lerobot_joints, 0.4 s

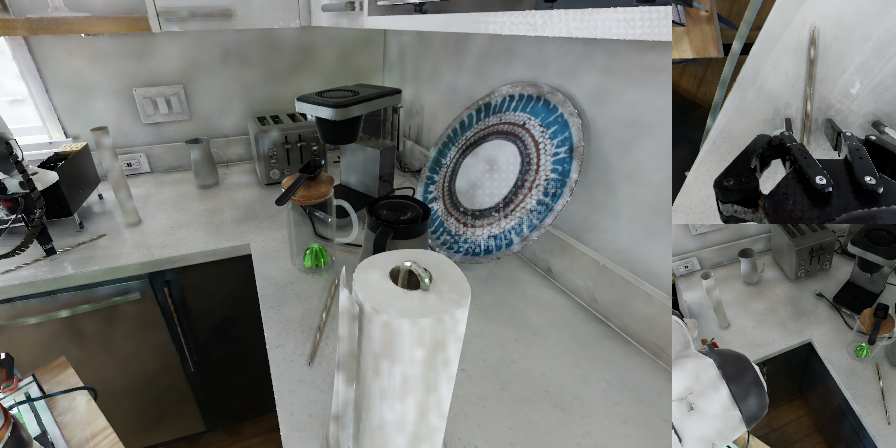R joints 34 6 31 -130 -6 136 71, 225 477 24, 0 -1 -100, 4 100 -1, 45. Camera 145 -569 514, 65 56 -51, 64 -76 -2
{"j1.pos": 33.7, "j2.pos": 6.2, "j3.pos": 31.3, "j4.pos": -130.2, "j5.pos": -6.4, "j6.pos": 135.8, "j7.pos": 71.0, "grip.pos": 51}

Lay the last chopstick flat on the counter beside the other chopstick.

{"j1.pos": 34.3, "j2.pos": 7.3, "j3.pos": 30.6, "j4.pos": -129.5, "j5.pos": -6.7, "j6.pos": 136.1, "j7.pos": 71.5, "grip.pos": 50}
